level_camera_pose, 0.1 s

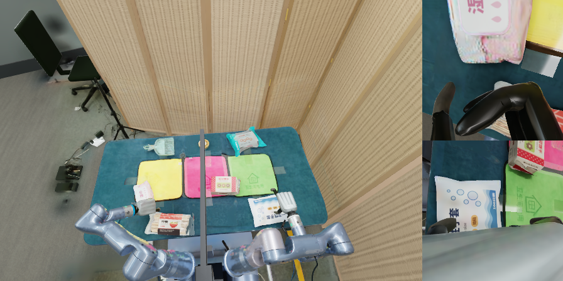R 319 1201 430, -48 83 28, -9 -37 93, 104, tips -13 66 140, -17 158 142, -28 81 97, -43 83 85, -57 80 72. L -391 1285 412, -19 98 -1, 93 18 33, 103, tips 14 63 142, 19 156 142, 37 80 103, 46 81 82, 59 86 68. Camera 1328, -2 82 57, 100 2 0
R580800357452583528491463593104t500500500i500500500m500500500r500500500l500500500 L402821353481598499593518533103t500500500i500500500m500500500r500500500l500500500

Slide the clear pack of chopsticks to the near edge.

L402825352481598498593518533103
